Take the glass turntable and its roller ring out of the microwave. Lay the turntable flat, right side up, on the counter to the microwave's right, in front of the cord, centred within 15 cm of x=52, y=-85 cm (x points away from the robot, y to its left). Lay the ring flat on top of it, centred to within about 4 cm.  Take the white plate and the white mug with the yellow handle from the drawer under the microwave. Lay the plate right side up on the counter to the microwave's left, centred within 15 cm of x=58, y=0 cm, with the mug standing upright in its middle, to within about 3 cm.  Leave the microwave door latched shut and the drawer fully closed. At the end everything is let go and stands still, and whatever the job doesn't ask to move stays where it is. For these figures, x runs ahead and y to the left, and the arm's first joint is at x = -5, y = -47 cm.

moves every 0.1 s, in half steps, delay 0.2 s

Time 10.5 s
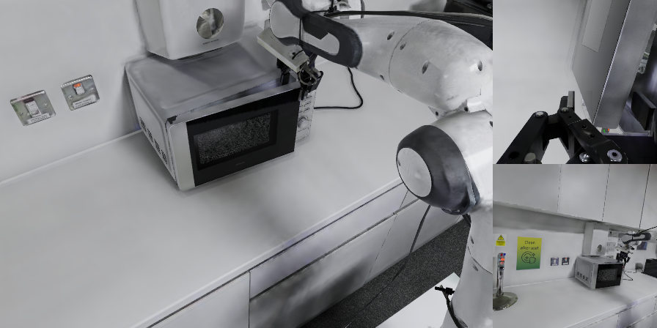C547 R529660464492599507438489578063e576593346

R506508498504506494500
R506502498504506494500
R506500498504506494500
R506498498504506494500
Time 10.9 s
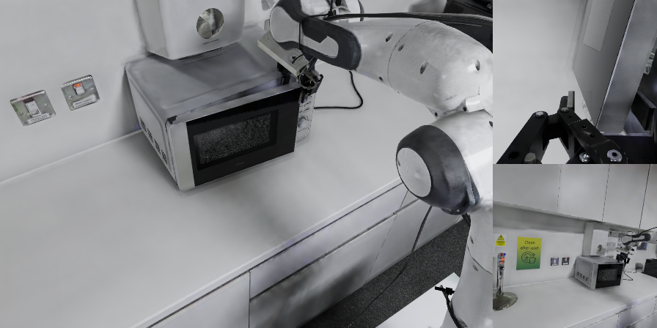C547 R529662464492599507438489578063e576593346

R506498498504506494500
R505498496502506495500
R504498494
R504498494
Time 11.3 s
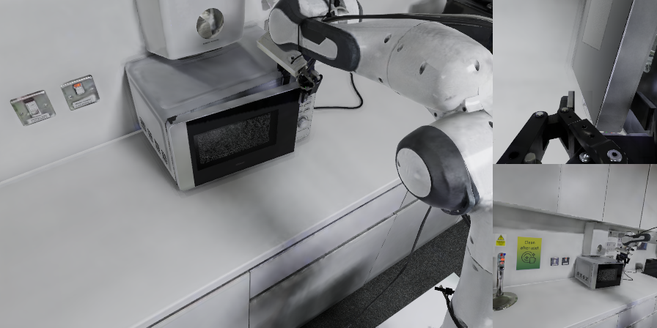C547 R529662464494599508439490579063e576593346

R505496496
R505496496
R505496496
hold
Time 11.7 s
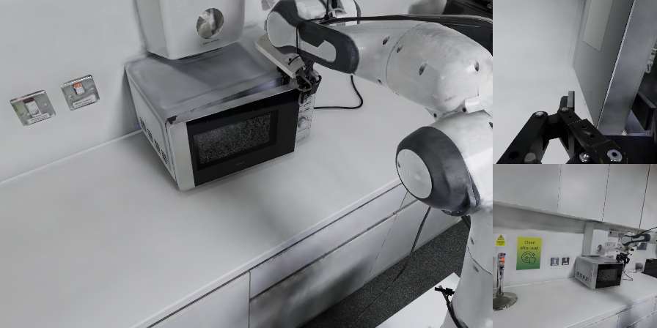C547 R530662464495599509440490579063e576593345

hold
hold
hold
hold
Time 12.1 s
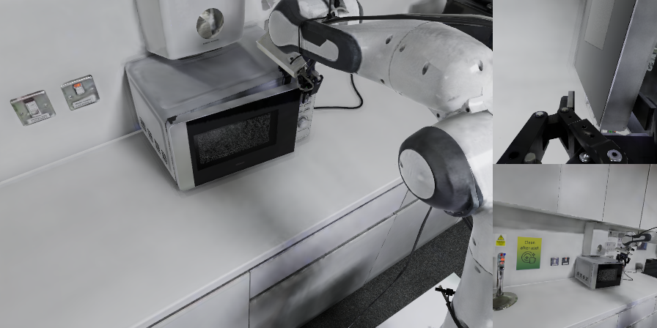C547 R530662463495599509440490580063e576592344

hold
R513502476
R527502450
R537502425500498500500
R542498406
R535496415
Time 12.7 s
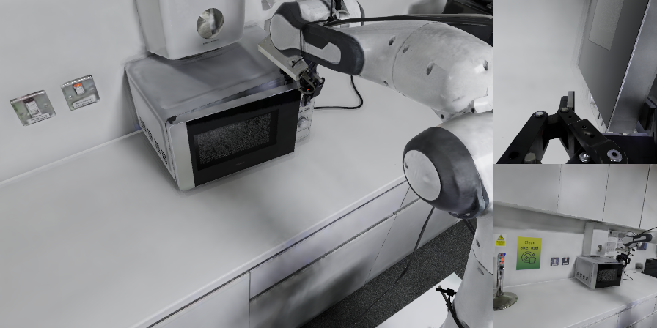C547 R532663460496600509440491579063e579590341

R531496410499498504500
R528498407500496506500
R528500401502496506500
R521500422
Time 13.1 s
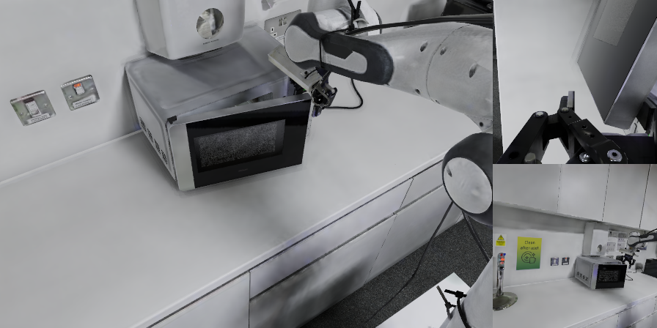C547 R538662448495600508439491578063e587586332

R515498418
R513498412501496504500
R511498402501496504500
R506496423
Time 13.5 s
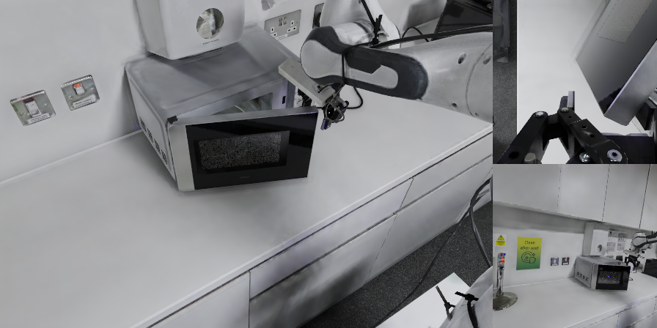C547 R541663437494600508437490577063e596583323

R505494420504498505500
R502494416505498507500
R500496406505496507500
R501494427504498505500
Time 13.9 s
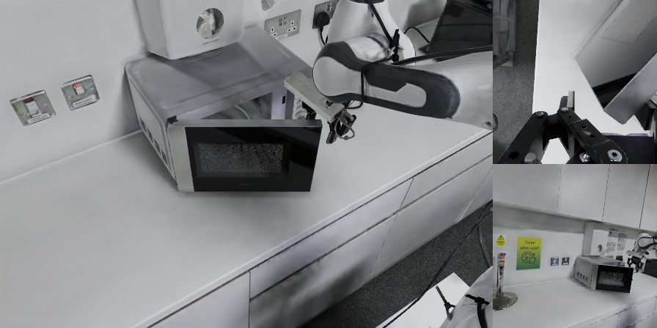C547 R542663425492599508436489576063e604583314

R498492424506498504500
R495492421506498504500
R491494410506498506500
R494494430504500505500
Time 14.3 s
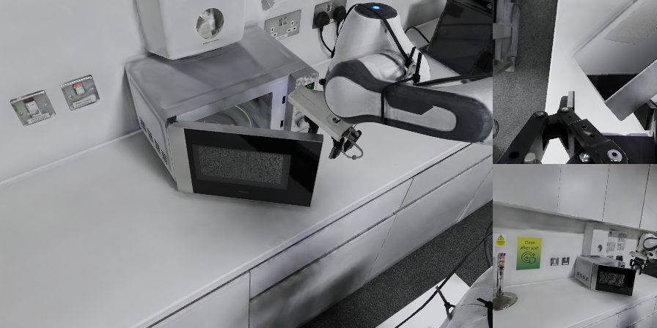C547 R542663413490599508435487575063e612584306

R491494429505500507500
R488494426505498507500
R479494414505498509500
R482492432505498507500
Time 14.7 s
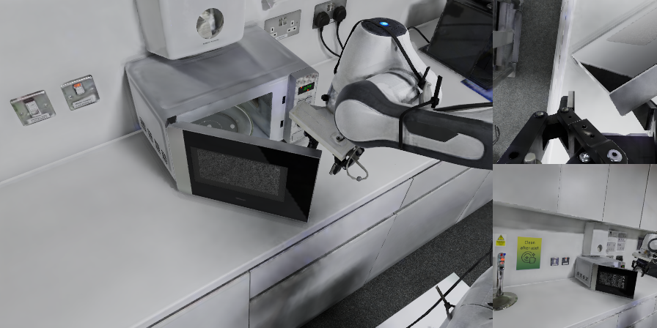C547 R541664402487599509434485573063e618586298

R474492429505500509500
R468492424504500511500
R459492415503498514500
R465492432500500513500
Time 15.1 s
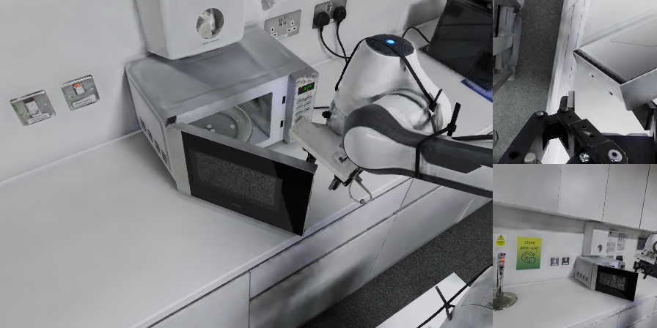C547 R538664391485598511433482572063e624590291

R462492431500500513500
R455492429501500515500
R445492420502498516500
R456492437500498513500
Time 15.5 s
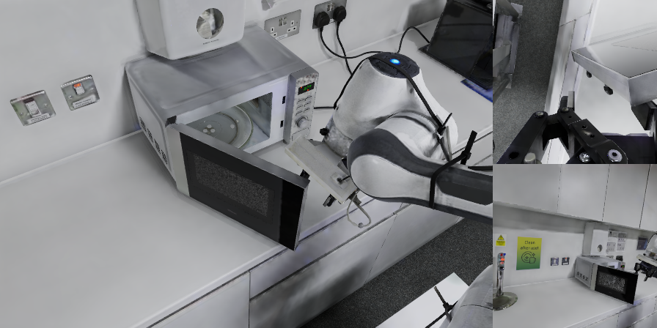C547 R533664381481597512432478570063e629593287

R452492437500498513500
R446492434499500515500
R435494426498498518500
R449492442498500513500
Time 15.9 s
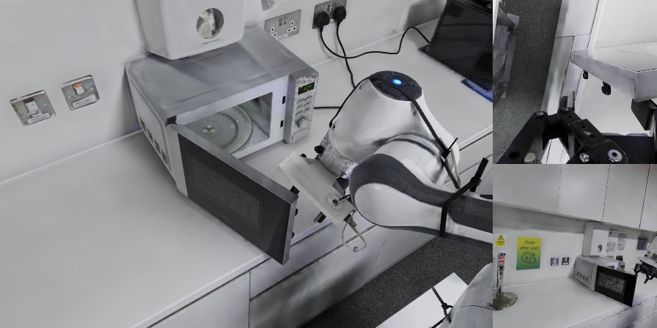C547 R527665372476596512432474568063e633596284

R445492443498500513500
R437492444497500516500
R429494439498498518500
R441494449497498514500
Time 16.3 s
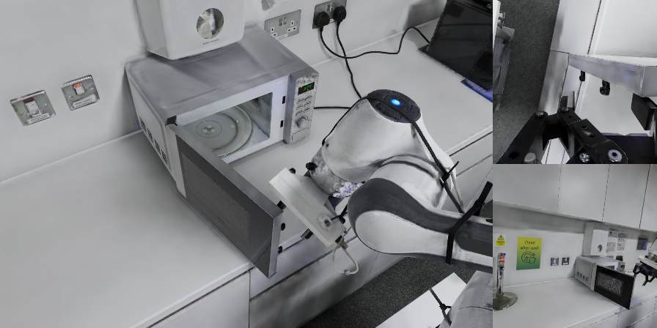C547 R519665363469594512432469567063e636598284

R446494456498500511500
R451492465498500511500
R452492468496500512500
R456492471495500510500
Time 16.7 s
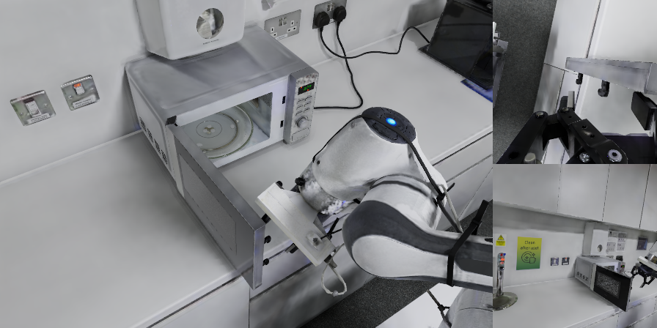C547 R512665356464592512433465565063e637598285

R460494476496500508500
R463494479496502506500
R466496483496502506500
R466496483496502506500
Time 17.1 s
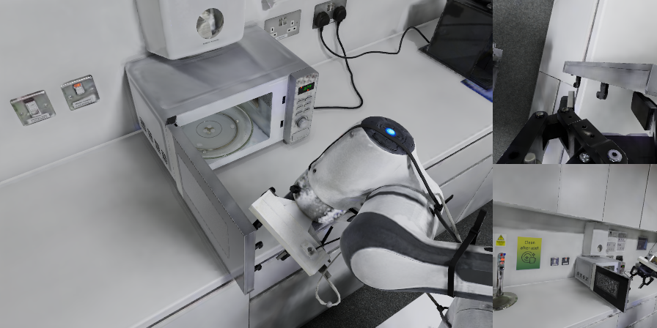C547 R508665353460591511433463565063e637598286

R467496484496502506500
R466496483495502504500
R472496487495502504500
R475494490
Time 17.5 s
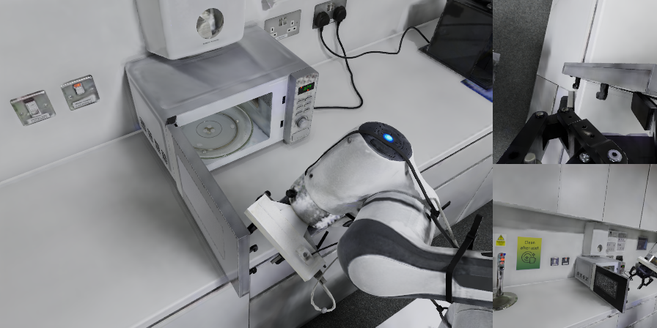C547 R506665351459590511434462565063e637597286

R478494493
R481494494
R481494494
R481494494
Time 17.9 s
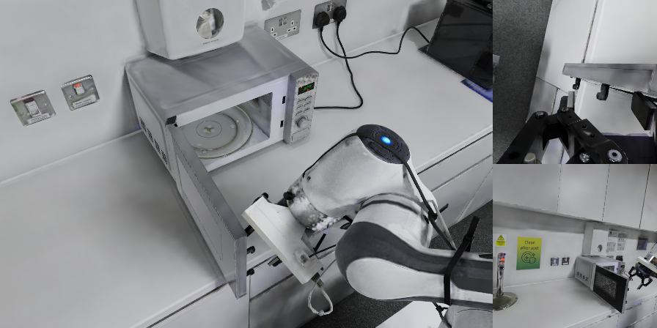C547 R505665351458590511434462565063e637597287

R484494497
R487492500
R492492503
R496494506
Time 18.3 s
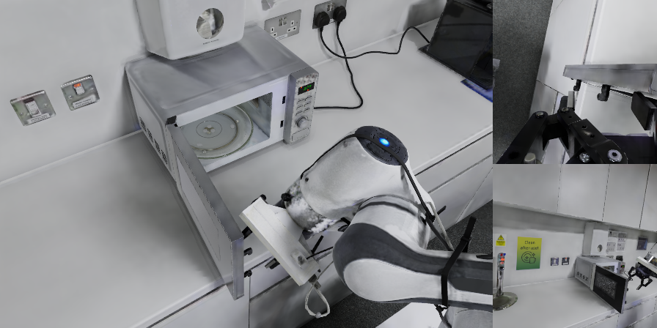C547 R503665349457590510435462566063e636596287

R500496506
R504498505
R505500502
R504500501
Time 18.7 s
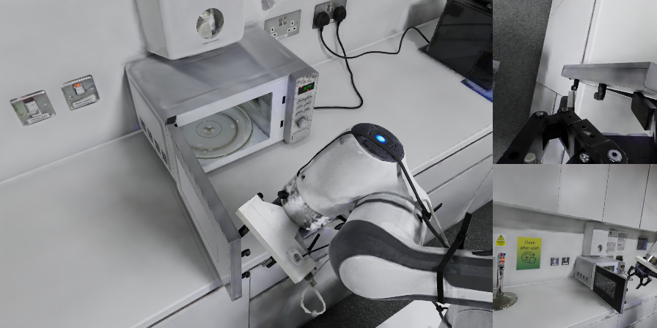C547 R502664350457590510435462566063e635596287

R504500499
R504500499
R503500497
R504500499
R504500499
R504500499
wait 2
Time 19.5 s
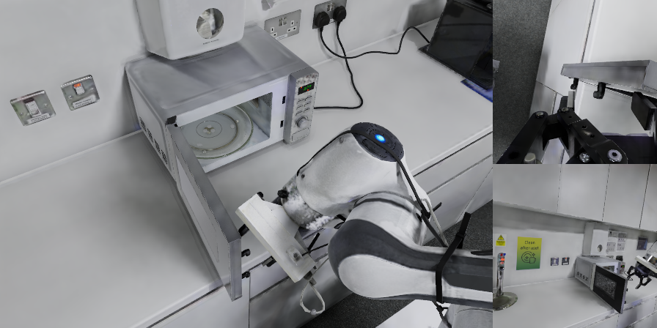C547 R502665350457590510435462566063e634596287

hold
R516494526
R528490554503496501500
R533490567
R520500580501494502500
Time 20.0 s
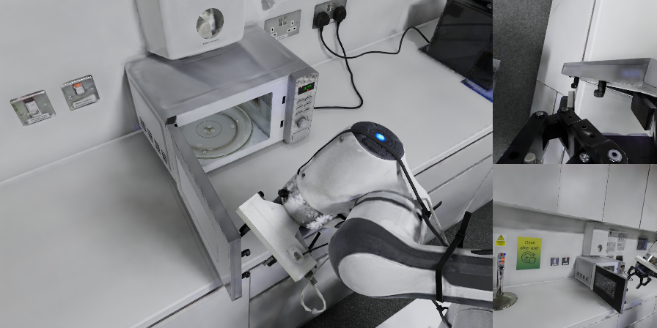C547 R503664352458590510435462566063e634595287

R505510585501492502500
R489520593501492502500
R483522576500494500500
R477526583503494501500
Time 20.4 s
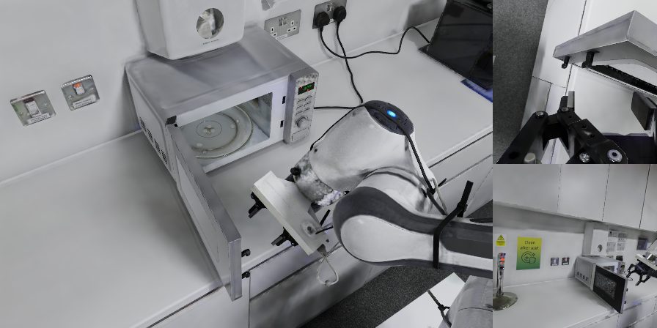C547 R507663363455589508434461564063e632594288

R473528589503492503500
R472530599504492505500
R475526577503494503500
R471528579503494503466
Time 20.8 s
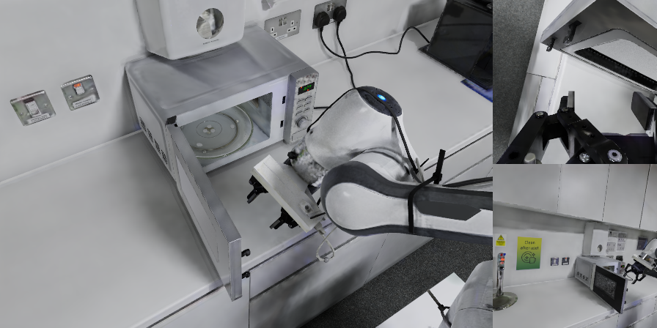C547 R506666375454589508433460562063e626590294

R470526581504494505466
R470528592505492507469
R474526575505494507478
R476530579505494507487
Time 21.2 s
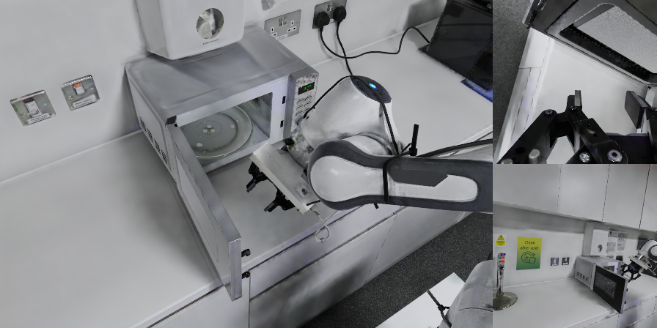C547 R505669386453588507432458560042e620586301

R475532584506494506500
R477534594507494508500
R479530578506496506500
R483532581508496505500
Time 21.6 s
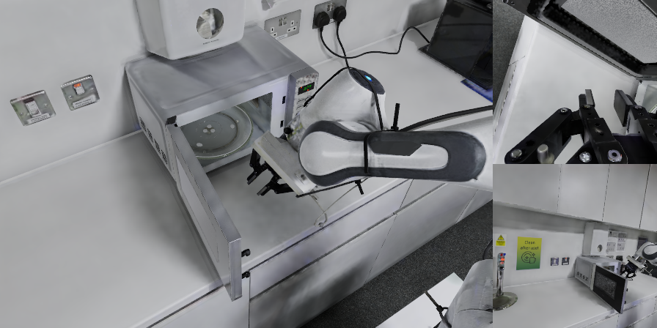C547 R503672396449586507432455557028e614584309

R483532587511496507500
R487536598513496508500
R489532581513498506500
R494534583515498505500
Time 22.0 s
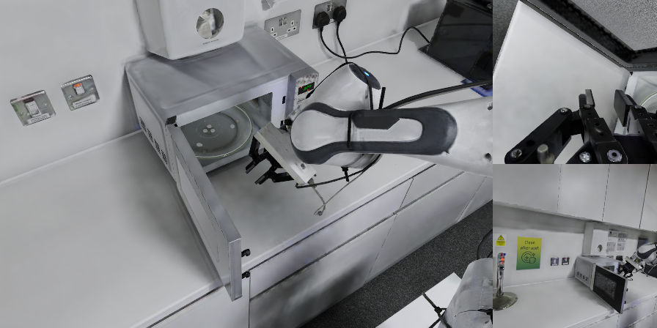C547 R503675407445583508433450555028e608583315

R496534589515498507500
R500534594518498508500
R508538604520500510500
R512540609524500508500
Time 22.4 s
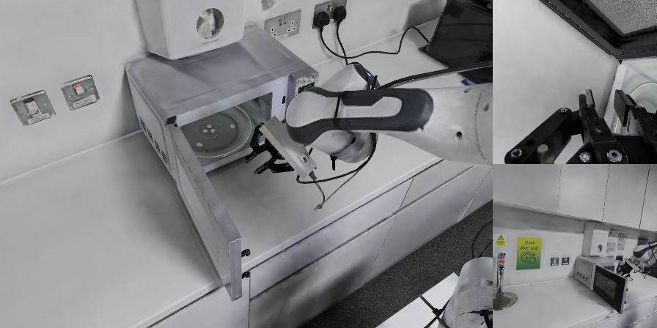C547 R503677418439579510435444551028e601583321

R511536590521502505500
R516538590523502504500
R518538591525502506500
R518534572520502503500
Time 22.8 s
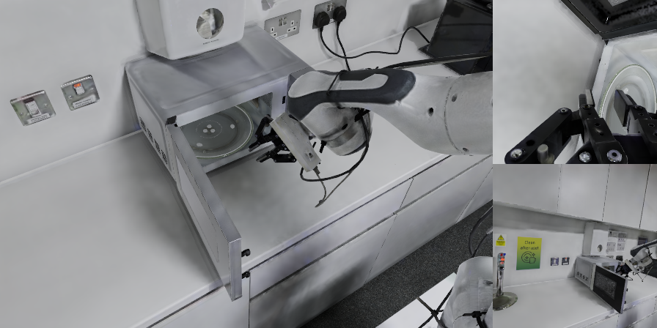C547 R504680430433572517440434545028e594584326

R524540577523502504500
R526542582524502508500
R525538568520502503500
R534544577523504504500
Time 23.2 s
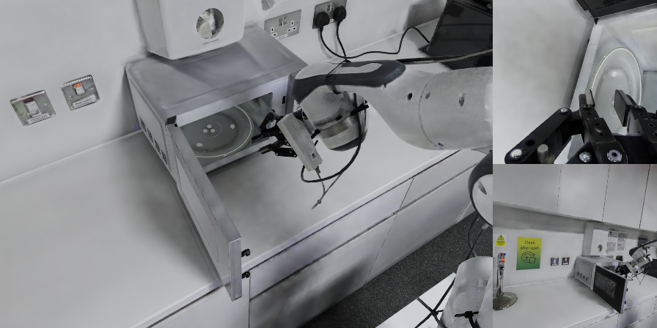C547 R505682440427564525446425538028e587585329

R536546583526504508500
R535544572524504506500
R521556571520506501500
R503560567516506498500
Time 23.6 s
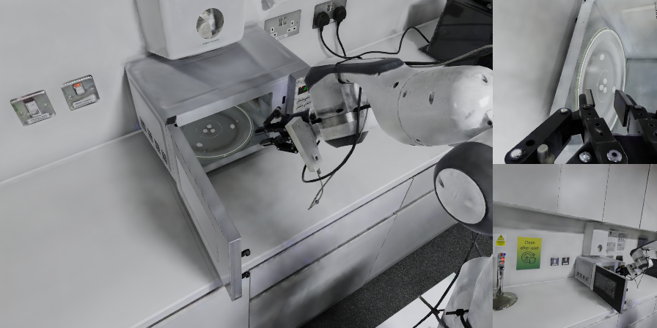C547 R508685450422554532454416528028e580587334

R490562561514506497500
R495558544508504493500
R493558534503504490500
R491550527500504489500
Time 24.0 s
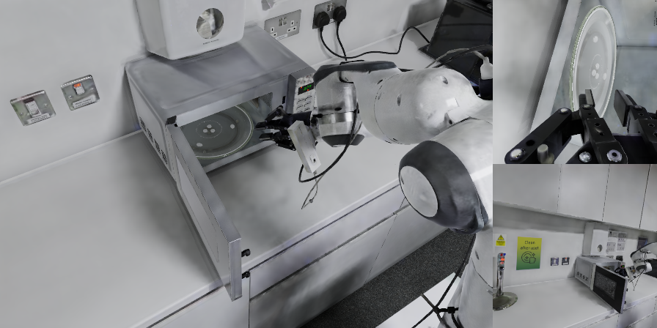C547 R506688458420547538458412522028e572591338

R491544522501504491500
R494544519499504492500
R497544516498504490500
R502542516498504490500
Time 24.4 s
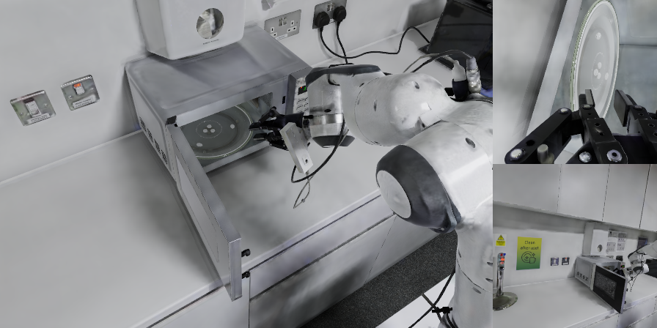C547 R502691461420547538458412521028e567594341

R503540514498504490500
R503540514497504491500
R505540513497504491500
R510538511497506492500
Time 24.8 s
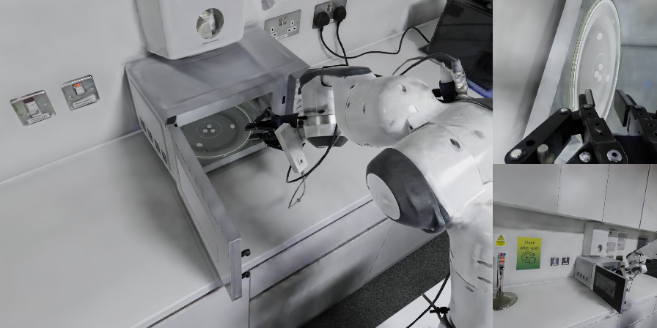C547 R500692462420547538458412520028e565596342

R514536510497506492500
R517534507497506492500
R517532505497504491500
R518530504497504491500
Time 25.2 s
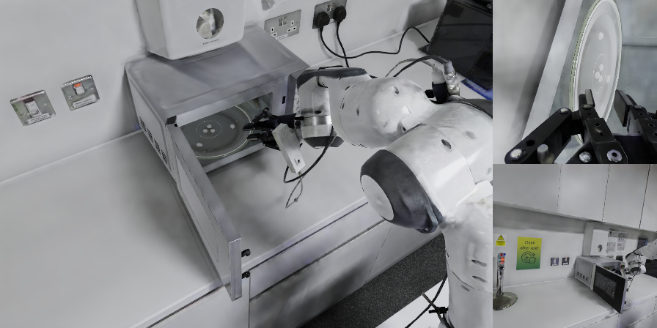C547 R499693463420547538458412520028e563597343

R518530504497504491500
R516528503497504491500
R511522502497504492500
R506512500498502494500
